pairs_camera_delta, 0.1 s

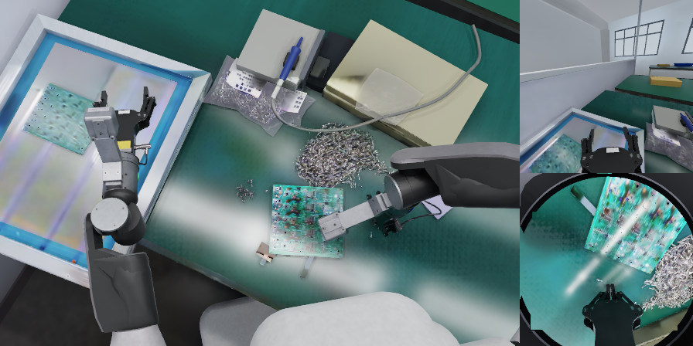R 239 97 1083, 0 29 96, -31 -91 28, 1. L -252 -144 981, -9 -86 51, 100 -8 4, 70. Camera 1070, 0 -29 -96

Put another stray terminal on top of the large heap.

R: position x=+0 y=+0 z=-4 rotation rx=-0.2 ry=+0.0 rz=-0.1 grip=-1
